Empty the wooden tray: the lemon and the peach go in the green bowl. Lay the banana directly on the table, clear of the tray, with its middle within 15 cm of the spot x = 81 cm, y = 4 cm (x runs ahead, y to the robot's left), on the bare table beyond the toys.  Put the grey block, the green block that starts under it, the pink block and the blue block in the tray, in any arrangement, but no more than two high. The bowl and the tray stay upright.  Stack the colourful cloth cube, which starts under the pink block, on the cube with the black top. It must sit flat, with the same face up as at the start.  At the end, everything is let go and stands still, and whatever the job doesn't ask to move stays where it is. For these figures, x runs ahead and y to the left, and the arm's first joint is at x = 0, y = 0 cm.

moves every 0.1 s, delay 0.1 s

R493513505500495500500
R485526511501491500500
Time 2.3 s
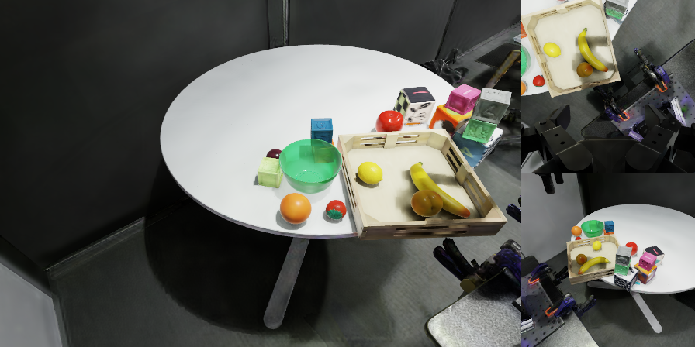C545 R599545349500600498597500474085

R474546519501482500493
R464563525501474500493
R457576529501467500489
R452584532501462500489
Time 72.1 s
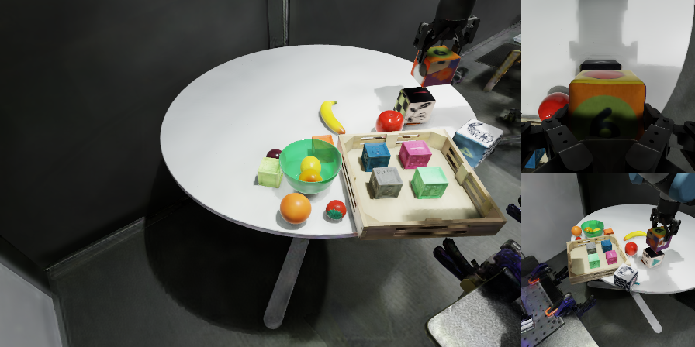C545 R605601443500600500600500509076

R492526505
R495522502
R496519501
R497515500
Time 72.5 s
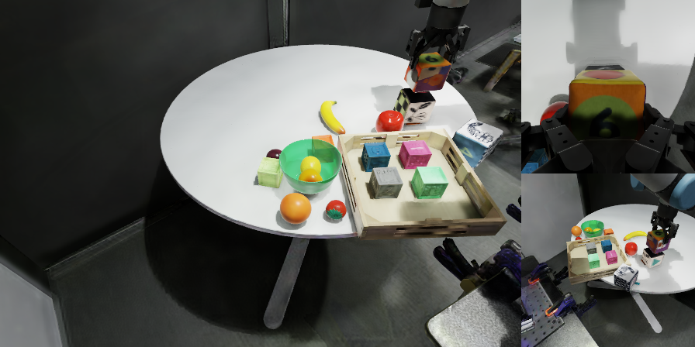C545 R603606445500600500600500505076

R497511499
R497509499
R497507498
R497506498
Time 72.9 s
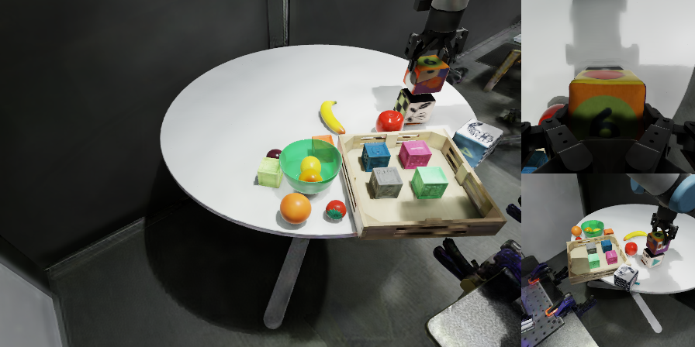C545 R603608445500600500600500505076

R497506498
R498505498
R498504499
R499502499
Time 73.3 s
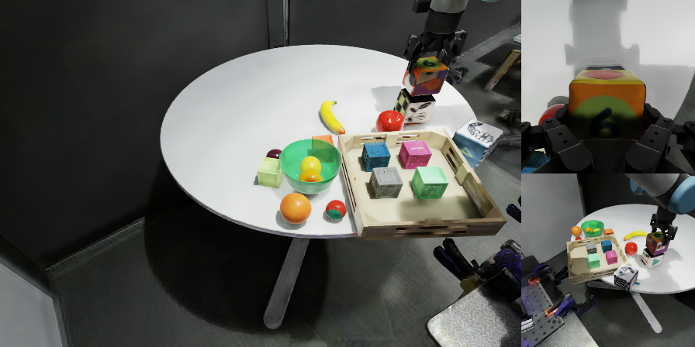C545 R603609445500600500600500505076

hold
hold
hold
hold
R501499500500500500514
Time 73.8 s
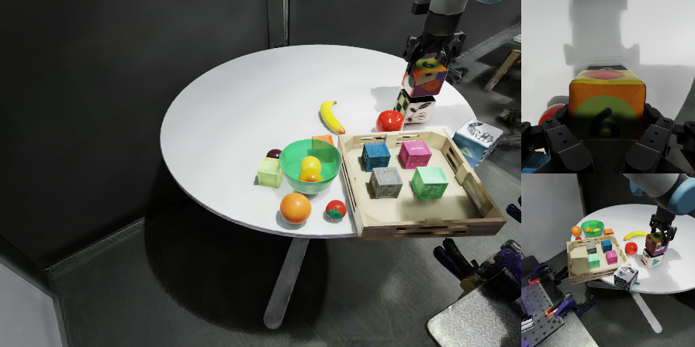C545 R602610445500600499600500506076

R501498500500500500509
R501497500500500500509
R501496500500500500509
R501484500501500500509
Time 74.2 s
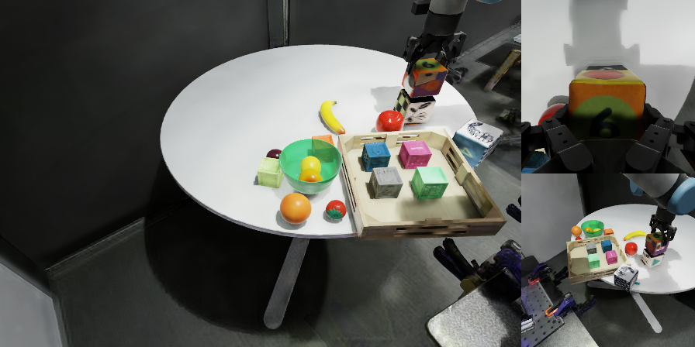C545 R602610445500600499600500506080

R501472499
R503451491
R505435484
R508424475
